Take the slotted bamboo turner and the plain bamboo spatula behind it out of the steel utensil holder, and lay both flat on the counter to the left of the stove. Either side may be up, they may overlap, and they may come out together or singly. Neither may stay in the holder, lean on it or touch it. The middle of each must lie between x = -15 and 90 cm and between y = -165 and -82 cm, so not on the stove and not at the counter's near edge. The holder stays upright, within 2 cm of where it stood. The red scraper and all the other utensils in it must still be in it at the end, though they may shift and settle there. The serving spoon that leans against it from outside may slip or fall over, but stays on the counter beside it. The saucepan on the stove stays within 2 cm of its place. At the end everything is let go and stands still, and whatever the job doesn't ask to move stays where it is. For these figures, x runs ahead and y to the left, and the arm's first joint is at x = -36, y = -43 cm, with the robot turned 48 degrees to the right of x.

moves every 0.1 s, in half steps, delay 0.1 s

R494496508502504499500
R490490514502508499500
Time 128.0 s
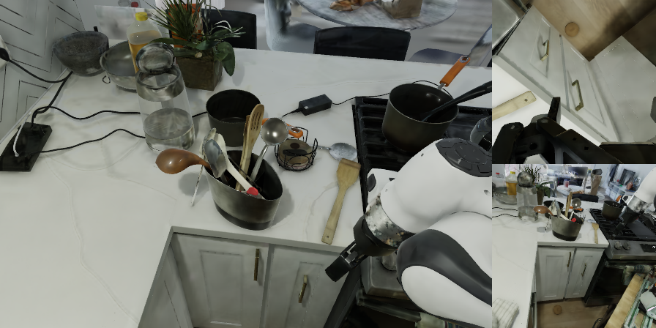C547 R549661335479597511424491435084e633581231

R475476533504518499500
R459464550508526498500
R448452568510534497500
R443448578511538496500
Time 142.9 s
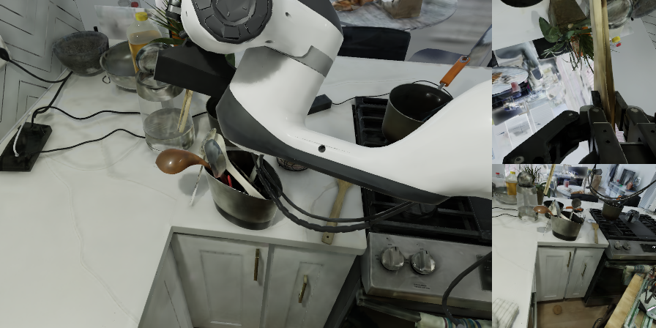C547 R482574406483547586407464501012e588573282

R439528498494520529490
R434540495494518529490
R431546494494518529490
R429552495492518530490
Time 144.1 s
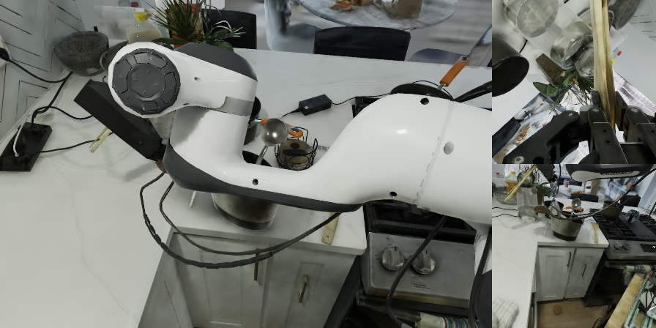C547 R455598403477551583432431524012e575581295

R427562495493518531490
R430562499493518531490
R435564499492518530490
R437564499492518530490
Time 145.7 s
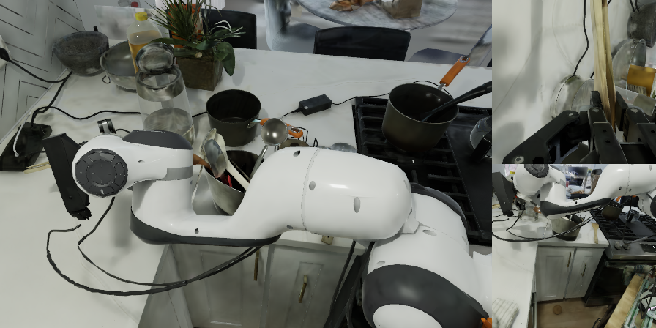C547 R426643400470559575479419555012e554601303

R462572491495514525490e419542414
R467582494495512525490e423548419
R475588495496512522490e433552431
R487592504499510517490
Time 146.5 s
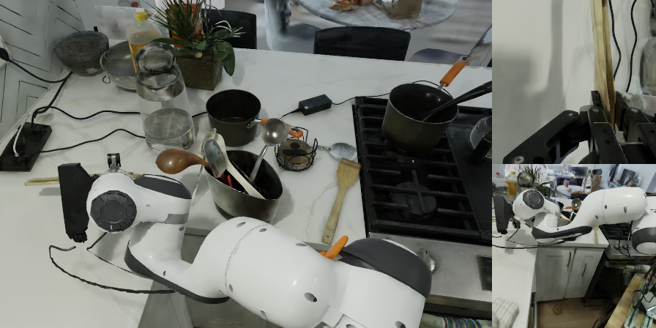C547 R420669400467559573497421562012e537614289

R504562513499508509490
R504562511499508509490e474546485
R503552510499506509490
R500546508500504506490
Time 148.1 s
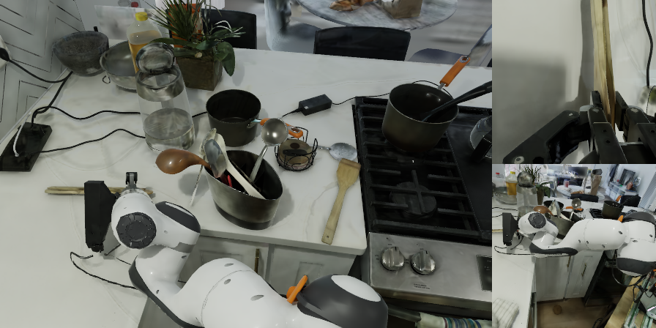C547 R422690406466558574504423563012e529631285

R496498499
hold
hold
hold
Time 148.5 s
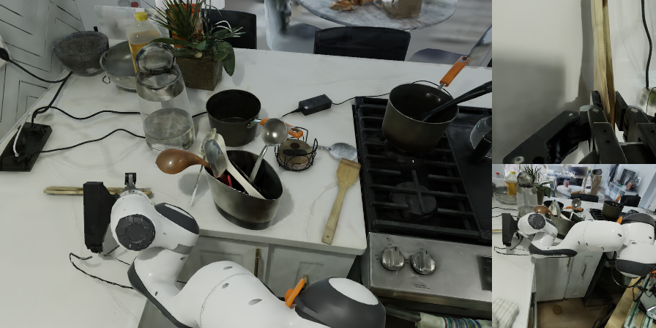C547 R422690406466558574504422563012e529632285

hold
R502500499498502501520
R503500501498502501520
R503500501498502501520
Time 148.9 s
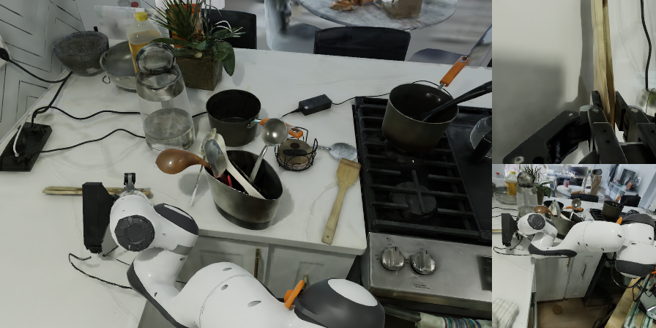C547 R421690406466557574505422562016e529633285

R503502501497502499512
hold
hold
hold
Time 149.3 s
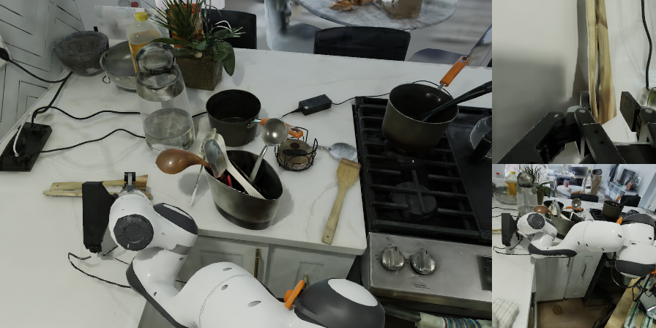C547 R422690406466558574505422563032e529633285

hold
hold
hold
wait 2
R500500492
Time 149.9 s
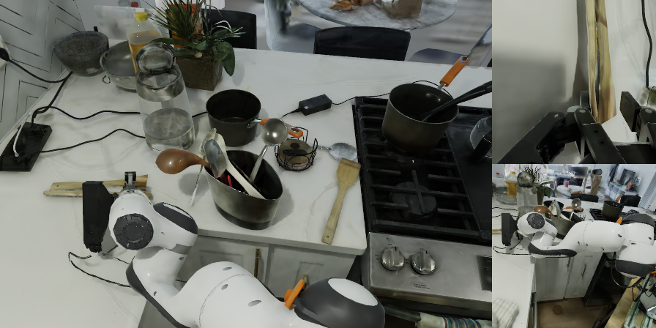C547 R422690406467558574505422563032e529633285

R502498485
R505496469
R508492451
R513484435e492470421
R523474426e496460405
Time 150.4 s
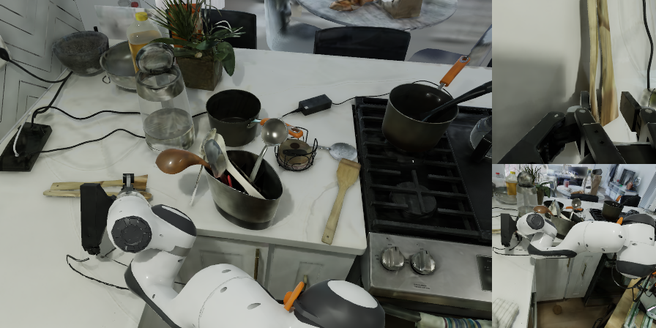C547 R421690403466558574504423563032e529632282

R530450420
R535432418
R539410431
R543396443
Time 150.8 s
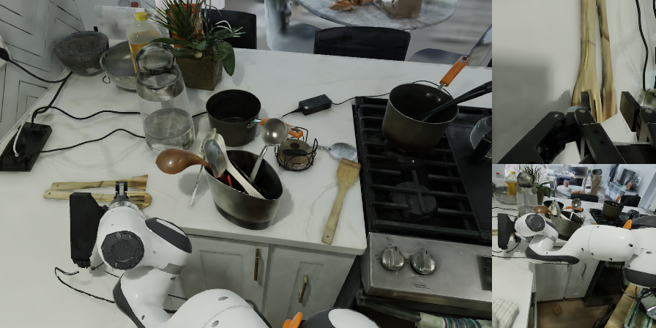C547 R420683393466557575505422562032e528628272

R541410458
R541430469e523440451
R535462479e516460464
R531486484
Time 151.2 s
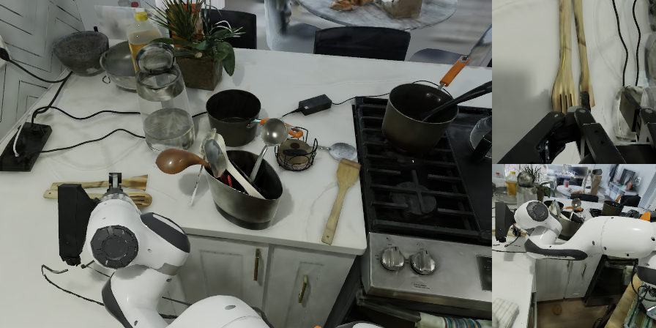C547 R422669388466557575506422562032e530620265

R526500488
R525504492
R521500493
R519498494
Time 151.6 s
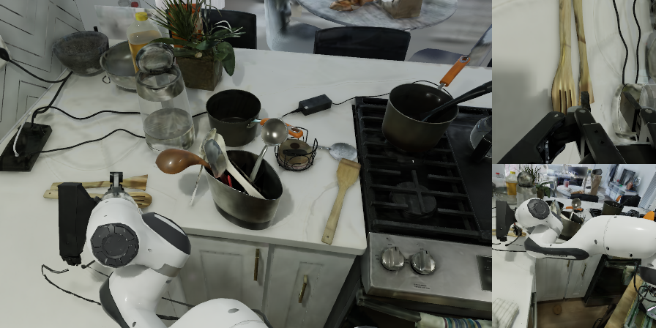C547 R423669387466558574506422563032e531619264

R516496491
R510496493
R506494494
R501496497
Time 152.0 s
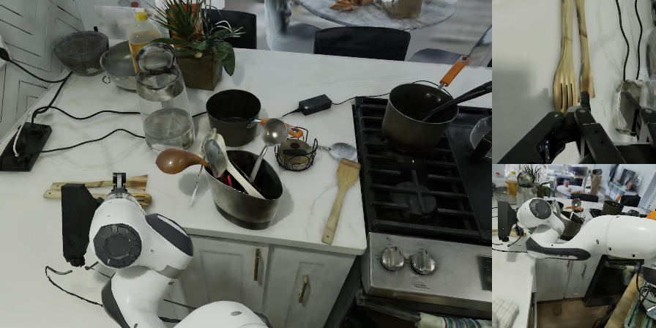C547 R425669386467559574505423563032e531618262

hold
R497498503
R497500503
R497500503
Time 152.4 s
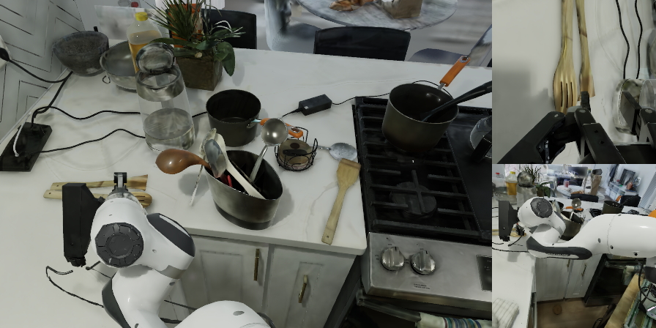C547 R426668386467559574505423563032e532617262

R496502501
R496502501
R496502501
R496502501
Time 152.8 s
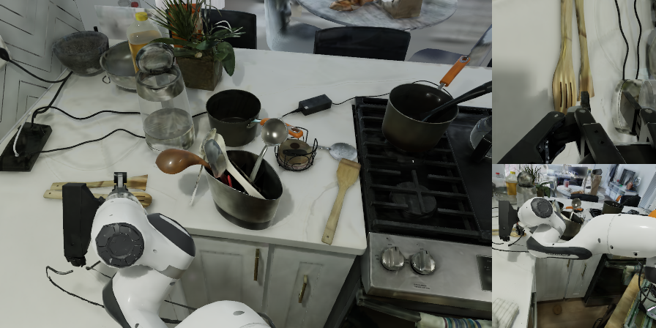C547 R426668386467558574505423563032e532617262

R496502501
R496502501
R496502501
R496502501
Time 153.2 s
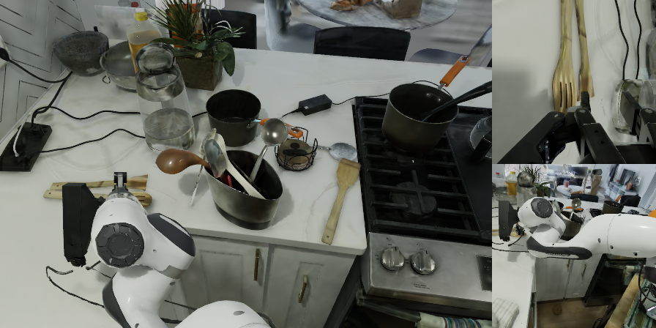C547 R426668386467558574505423563032e532617262

R496502501
R497502503
hold
R497500503
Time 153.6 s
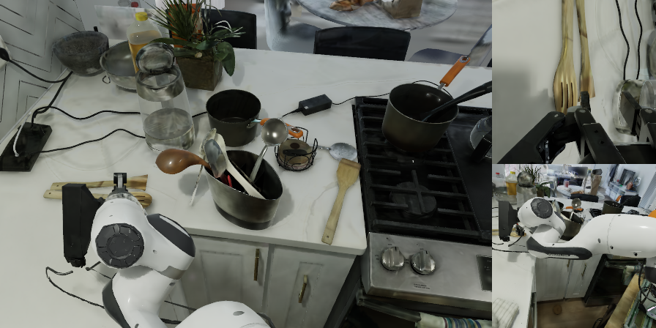C547 R426668386467559574505423563032e532617262

R497500503
hold
hold
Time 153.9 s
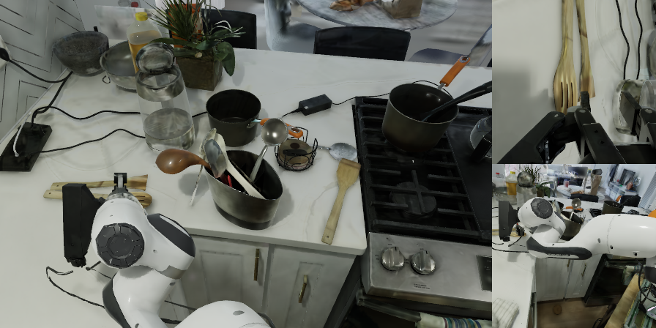C547 R426668386467559574505423563032e532617262

done
